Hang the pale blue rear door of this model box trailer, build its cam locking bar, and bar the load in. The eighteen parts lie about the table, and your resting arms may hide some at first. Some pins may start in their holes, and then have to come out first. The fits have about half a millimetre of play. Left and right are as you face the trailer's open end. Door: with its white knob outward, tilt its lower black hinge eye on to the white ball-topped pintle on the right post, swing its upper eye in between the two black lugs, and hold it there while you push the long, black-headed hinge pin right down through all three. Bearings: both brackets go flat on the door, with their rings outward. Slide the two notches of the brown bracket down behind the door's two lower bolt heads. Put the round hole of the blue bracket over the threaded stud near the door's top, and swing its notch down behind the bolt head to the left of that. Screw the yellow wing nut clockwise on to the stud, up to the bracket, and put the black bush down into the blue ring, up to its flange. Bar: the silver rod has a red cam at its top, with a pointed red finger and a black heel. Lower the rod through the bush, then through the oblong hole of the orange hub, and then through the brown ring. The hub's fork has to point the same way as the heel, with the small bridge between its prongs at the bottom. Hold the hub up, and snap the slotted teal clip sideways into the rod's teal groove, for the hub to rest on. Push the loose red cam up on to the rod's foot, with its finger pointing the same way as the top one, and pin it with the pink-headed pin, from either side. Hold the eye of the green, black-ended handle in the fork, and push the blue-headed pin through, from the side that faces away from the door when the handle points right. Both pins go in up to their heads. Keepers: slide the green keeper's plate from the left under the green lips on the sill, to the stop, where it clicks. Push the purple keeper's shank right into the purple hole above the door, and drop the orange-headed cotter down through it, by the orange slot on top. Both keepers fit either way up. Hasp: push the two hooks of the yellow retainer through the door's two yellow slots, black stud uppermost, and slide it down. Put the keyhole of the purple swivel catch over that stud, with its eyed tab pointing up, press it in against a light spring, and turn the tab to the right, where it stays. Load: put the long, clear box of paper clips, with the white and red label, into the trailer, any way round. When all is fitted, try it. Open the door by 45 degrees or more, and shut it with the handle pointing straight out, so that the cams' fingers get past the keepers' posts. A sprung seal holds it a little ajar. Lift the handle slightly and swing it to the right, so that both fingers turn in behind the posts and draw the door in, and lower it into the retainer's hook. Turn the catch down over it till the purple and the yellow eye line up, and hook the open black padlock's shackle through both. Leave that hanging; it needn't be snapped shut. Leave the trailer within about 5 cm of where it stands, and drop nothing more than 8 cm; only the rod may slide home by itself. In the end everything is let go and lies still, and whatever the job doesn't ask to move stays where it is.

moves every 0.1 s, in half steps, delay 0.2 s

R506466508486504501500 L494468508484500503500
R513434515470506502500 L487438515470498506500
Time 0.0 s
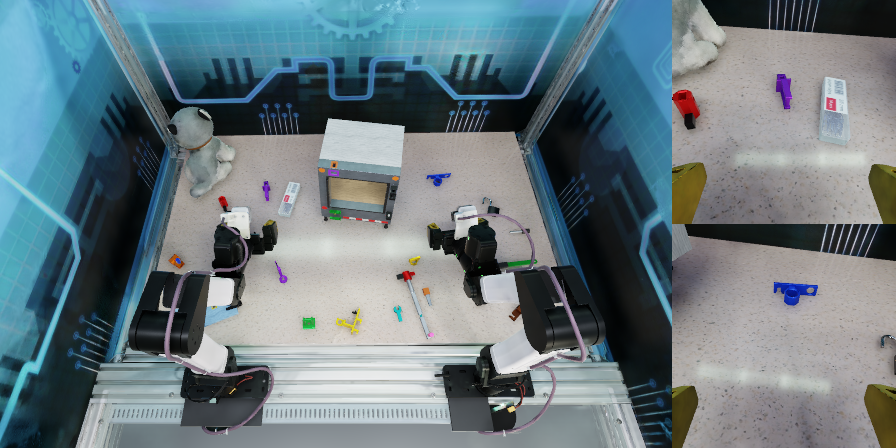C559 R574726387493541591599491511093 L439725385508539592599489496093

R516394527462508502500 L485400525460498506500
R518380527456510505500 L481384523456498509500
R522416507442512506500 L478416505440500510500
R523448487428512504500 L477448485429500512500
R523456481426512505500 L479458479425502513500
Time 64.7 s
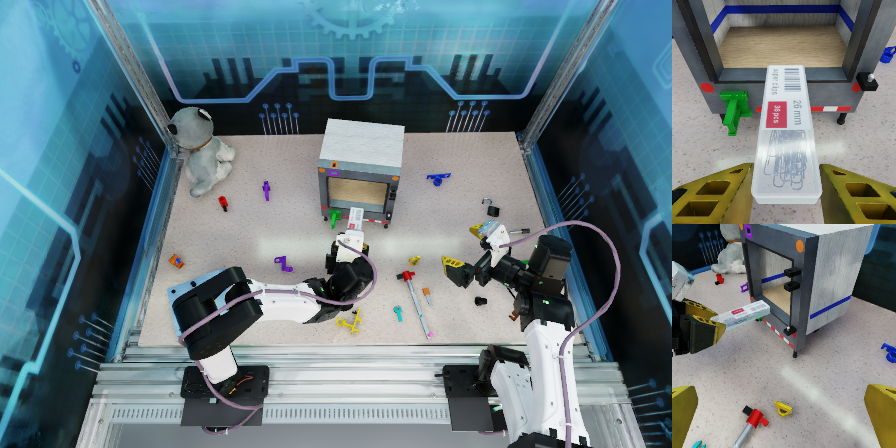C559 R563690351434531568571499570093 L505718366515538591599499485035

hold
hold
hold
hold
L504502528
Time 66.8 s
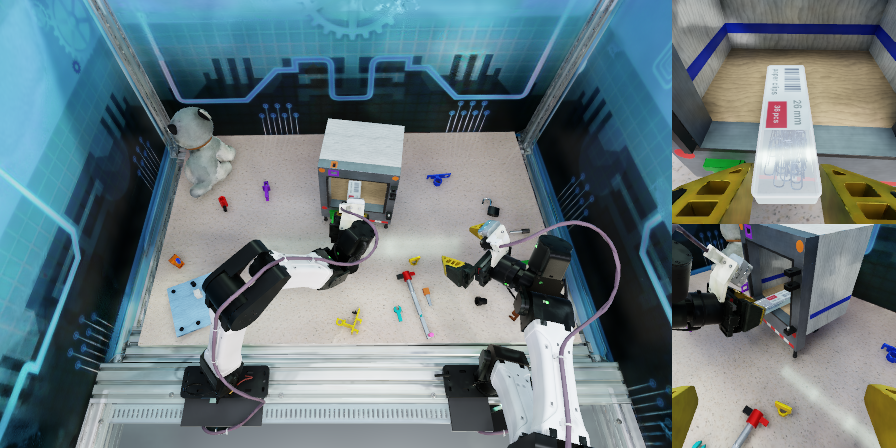C559 R563690351434531568571499570093 L506720389509536593600499490035

L516502501498510500500
L516502499498510500500
L516502499498510500500
L514502499498508500500
L512502499500508502500
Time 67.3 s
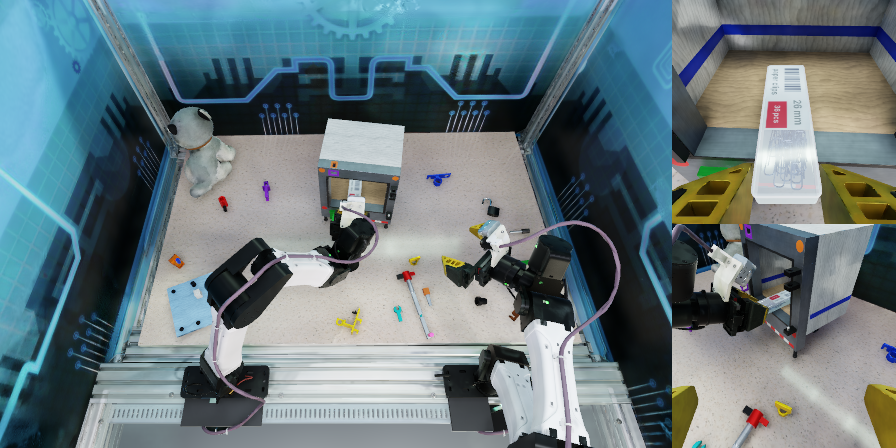C559 R563690351434531568571499570093 L507720391510536593599499490035

L508502500
L504502500
hold
hold
hold
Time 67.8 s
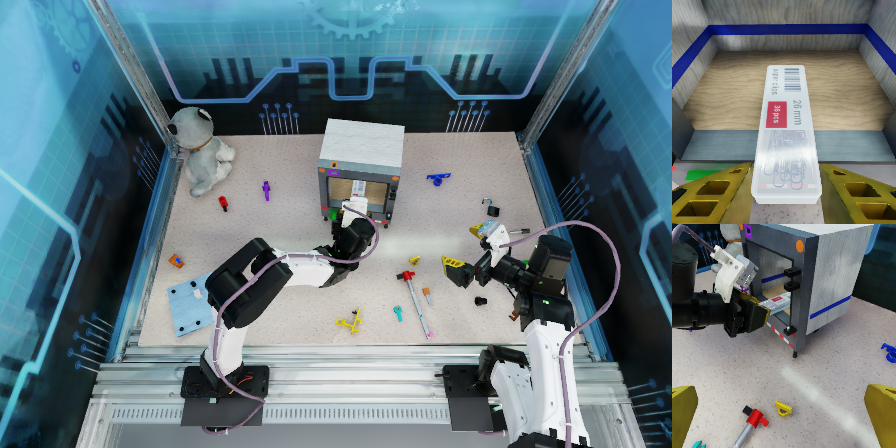C559 R563690351434531568571499570093 L508720391513537592599499486035

hold
L500500500500498500516
L500500500500500500516
L500500500500500500510
hold
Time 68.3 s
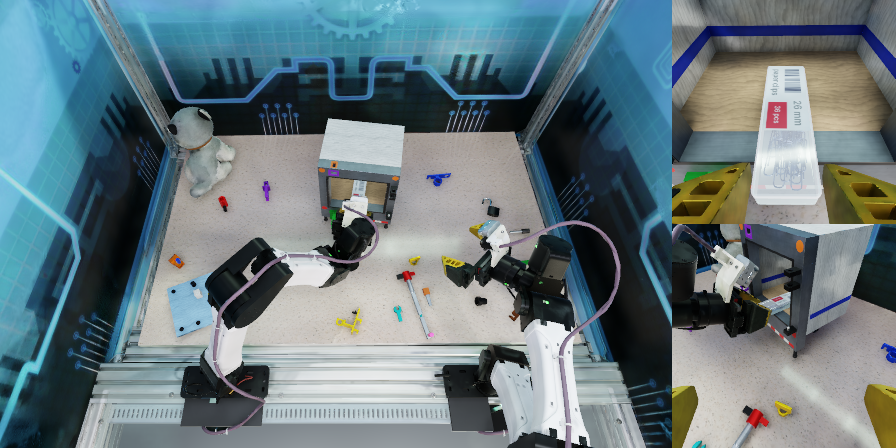C559 R563690351434531568571499570093 L509720391514536592599499486050

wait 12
L499504482
L500506464
L497506450
L488506443502500500500
L493490454504498496495
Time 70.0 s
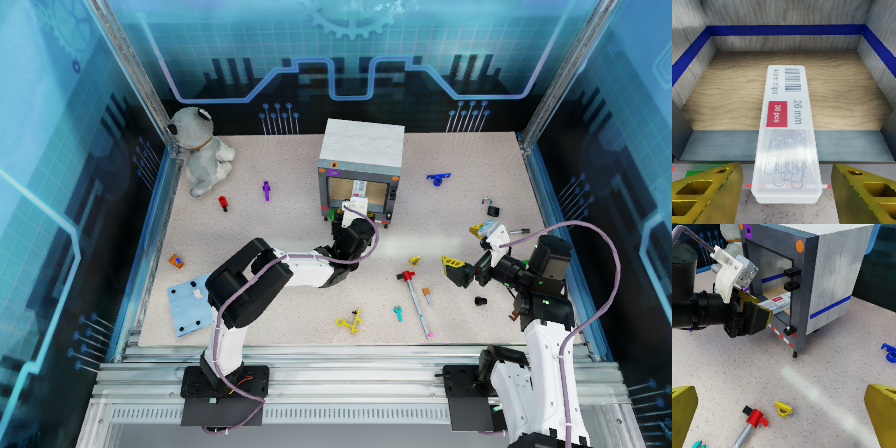C559 R563690351434531568571499570093 L508721390514537592599500485050

L494470474507496492495
L497452490511496487490
L498452492511496485490
L497454490509496485490
L495458490509496487490
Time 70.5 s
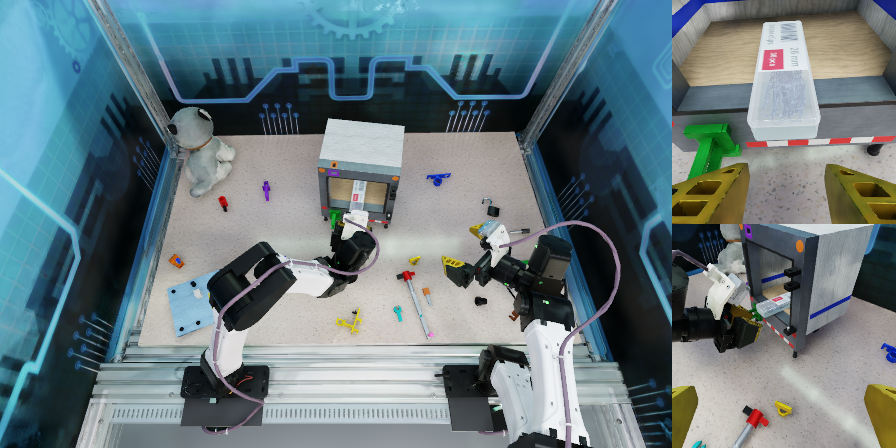C559 R563690351434531568571499570093 L508726384513540591599504484038

L498464492507496490490
L500478494506498492490
L500496496500498498490
L498506496498500500490
L498506498498500502491
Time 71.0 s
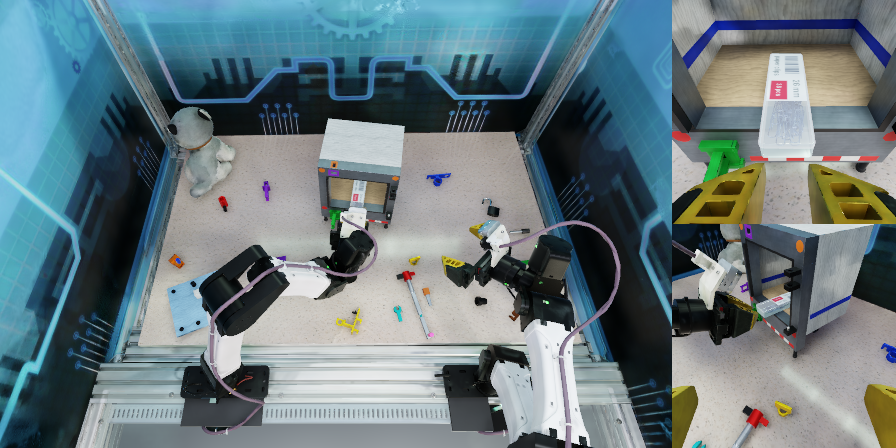C559 R563690351434531568571499570093 L507720384514535593599499486021

L500506498498500502492
L500504498498500502494
L500504500498500502495
L500504500
L500504500
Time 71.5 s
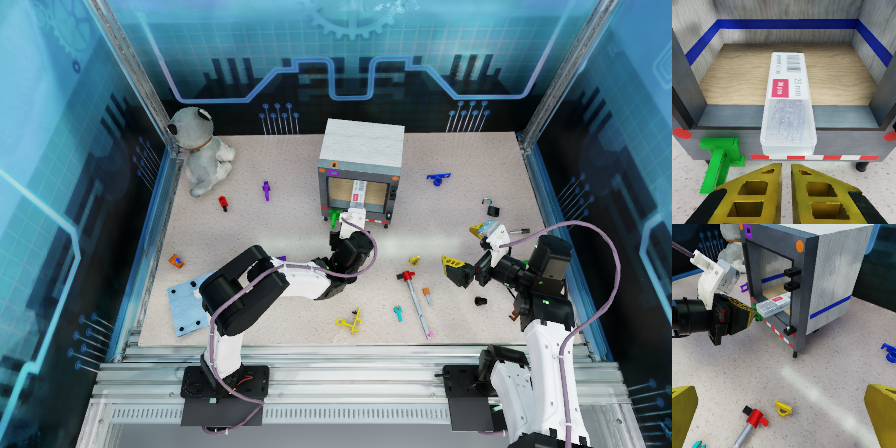C559 R563690351434531568571499570093 L507720383514535593599498486002

L500504500
L500504500
hold
hold
hold
hold
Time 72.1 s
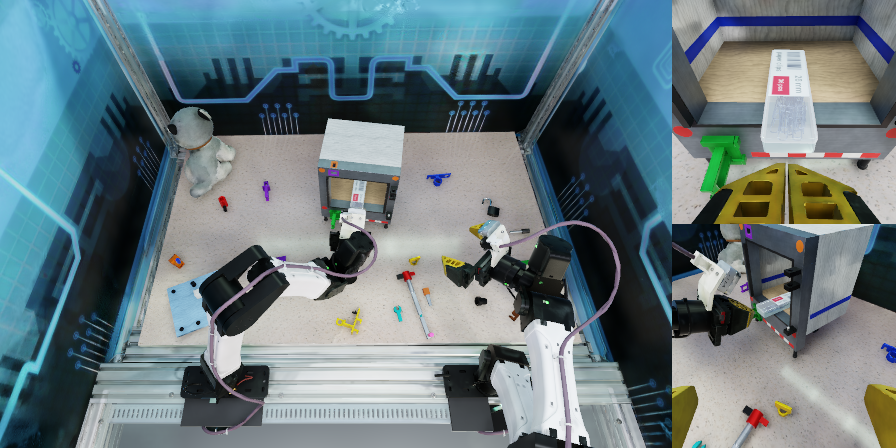C559 R563690351434531568571499570093 L507721383513535593599499486000

L501500516
L500500528
L503500542
L507504550
L507514552
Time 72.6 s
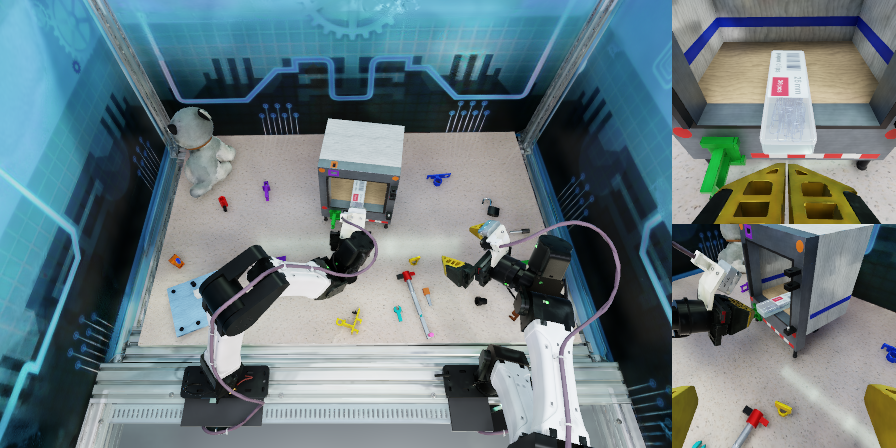C559 R563690351434531568571499570093 L507720384513535593599499486000

L507528546496504506500
L508536536494506508500
L506536526495506510500
L505538524495506510500
L505538524495506510500
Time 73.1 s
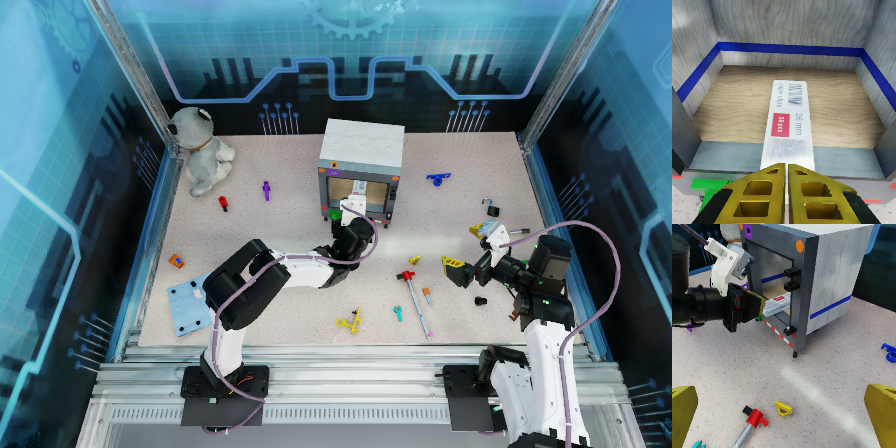C559 R563690351434531568571499570093 L508716391513532594599495488000

L506538528494506508500
L504538530493506508500
L504538528493506508500
L503540522493506510500
L503540516493506510500
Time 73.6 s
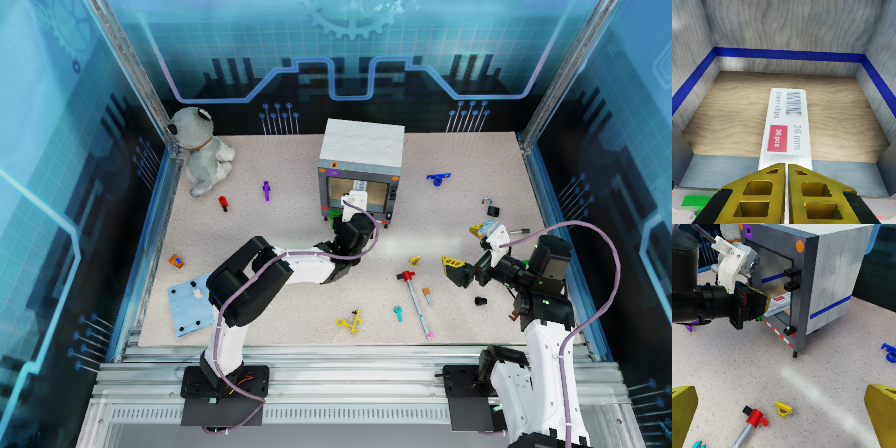C559 R563690351434531568571499570093 L509716395513532594599495488000

L503540512493506510500
L501540512493506510500
L501540512493506510500
L501540512493506510500
L500538508494504508500
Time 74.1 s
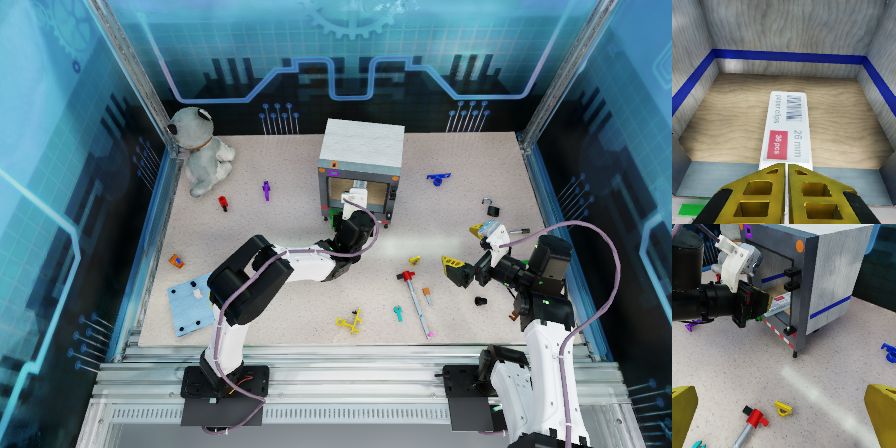C559 R563690351434531568571499570093 L509716396513532594599495487000

L498536502494504508500
L498536498492502506500
L496536494492502506500
L496536494490502507500
L496536492490502507500
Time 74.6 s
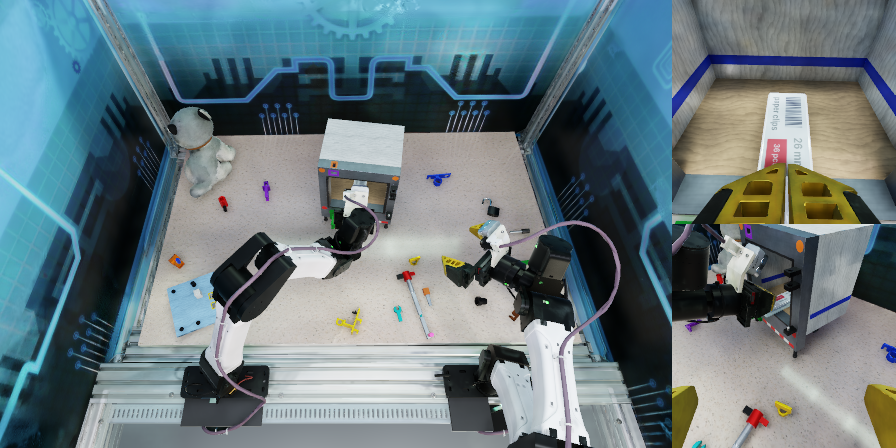C559 R563690351434531568571499570093 L510716398513530594599497487000

L496536492490502507500
L496536492490502507500
L496536492490502507500
L496536492490502507500
L496536492490502507500
L497518488490502507500
L501502486490502507500
L498494466490502507500
L495486448492502504500
L489488427492502504500
L485492415494500502500
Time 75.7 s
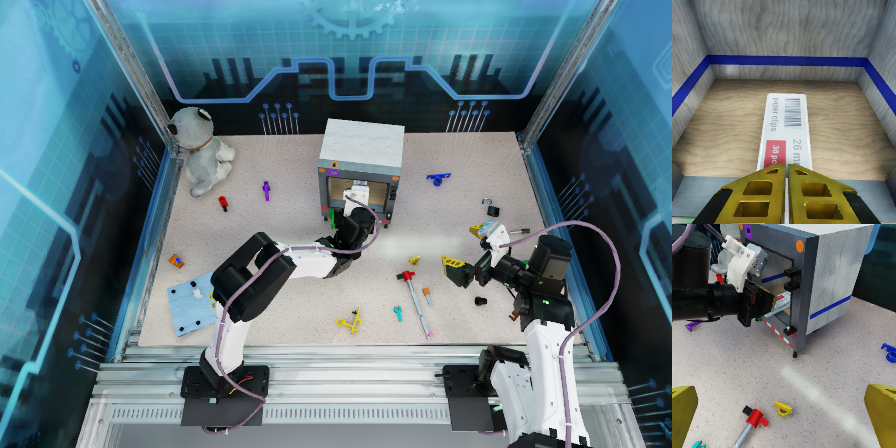C559 R563690351434531568571499570093 L510716397514532594599498486000

L487494419
L488502439
L488486463506492492500
L491462481513490485500
L495454488515490483500
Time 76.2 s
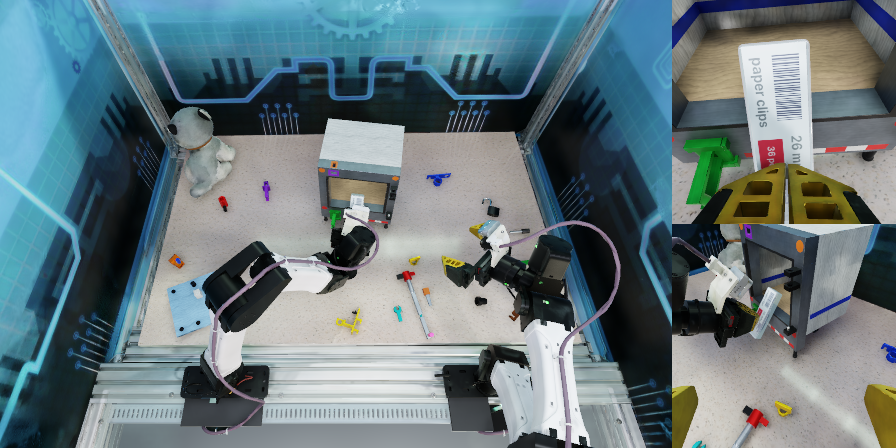C559 R563690351434531568571499570093 L508725385515542589598505481000

L499450490517490481500
L504444502519490479500
L505442510519490479500
L505442516519490479500
L503446520519490481500
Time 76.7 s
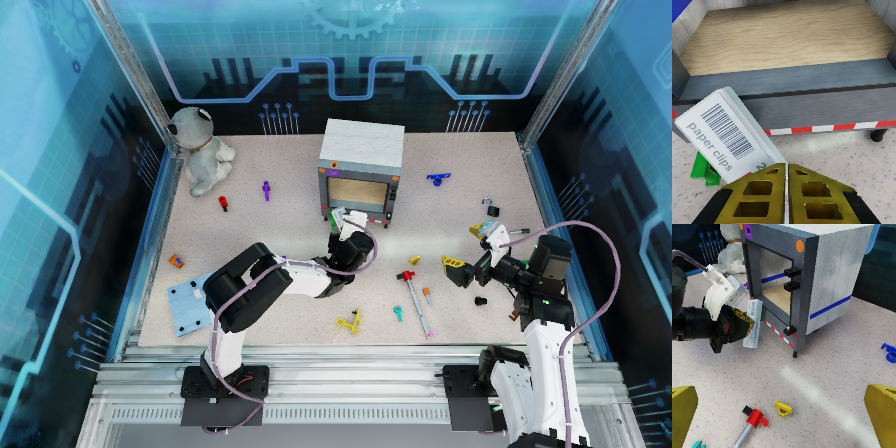C559 R563690351434531568571499570093 L506728383514544589598506481000

L505446518517490481500
L507442516517490481500
L507436516519490481500
L507436516519490481500
L507436516519492481500
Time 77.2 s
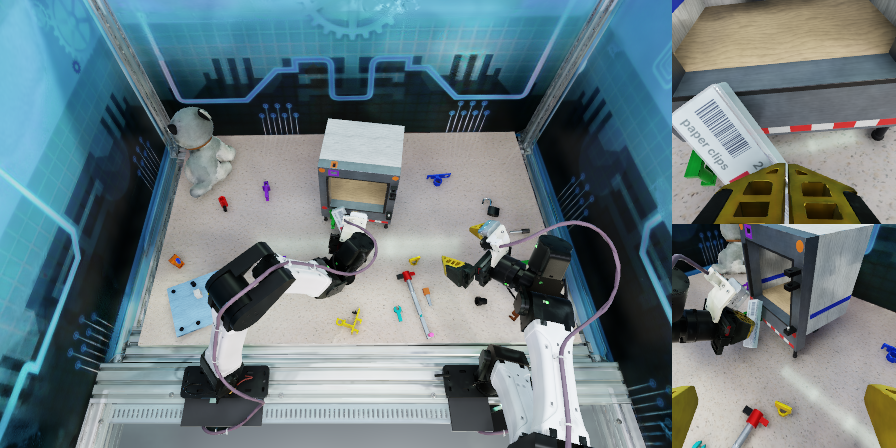C559 R563690351434531568571499570093 L506729383514544589598506481000

L507436516519492481500
L507438516517492481500
L505446512515492483500
L504456506511494487500
L502470502507498492500
L502478498504500496500
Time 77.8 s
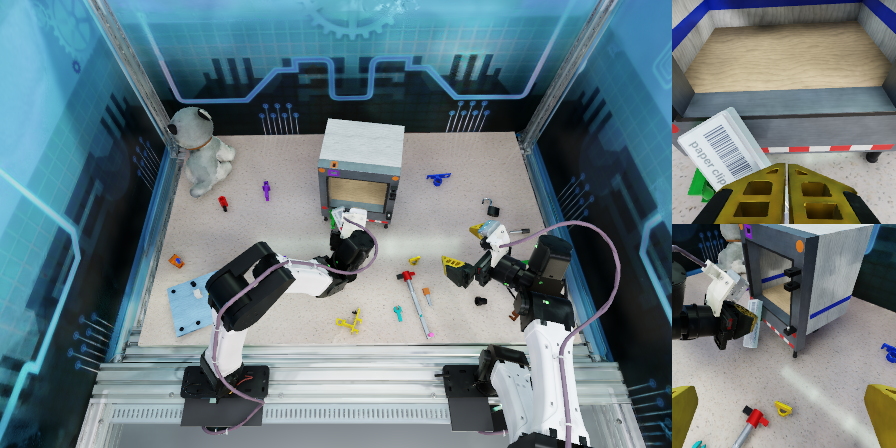C559 R563690351434531568571499570093 L507724385513537592599501486000

L504482498
L502488498
L502496498
hold
L502506498
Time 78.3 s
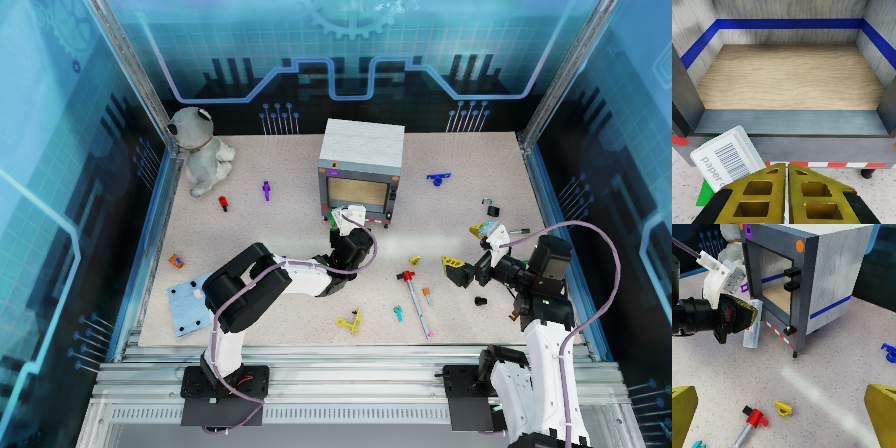C559 R563690351434531568571499570093 L507721386513535593599499486000

L500506498
L500506498
L500504498
L500506498
L500504498
L500504498
L500504498
L502490494
L503476488
L499468482496500496500
L499464476493498490500
L494490470483494483540
L490518467472490476540
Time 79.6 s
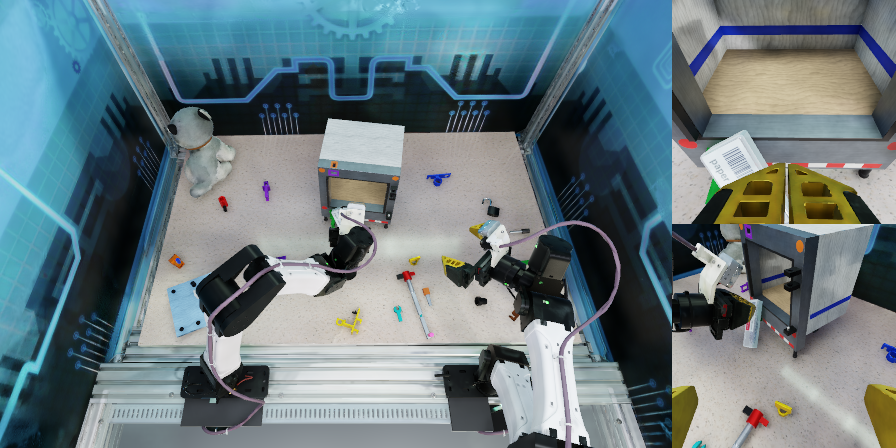C559 R563690351434531568571499570093 L507716384513535593599497487000

L484540465466486472540
L480550463462484468519
L482552461460484466510
L481550459460484464500
L482554461460486464500
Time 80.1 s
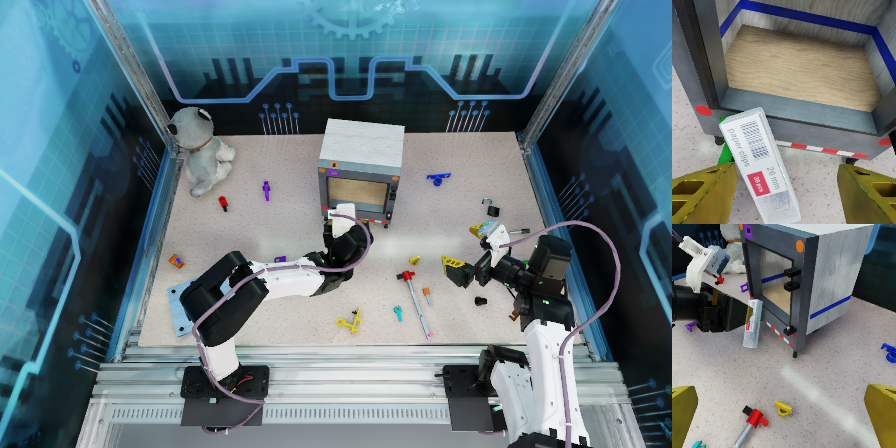C559 R563690351434531568571499570093 L504718380512545588598481496057

L484556463462486468500
L486552469468490476500
L483552483475492487500
L484548493482496495500
L484546501486498499500
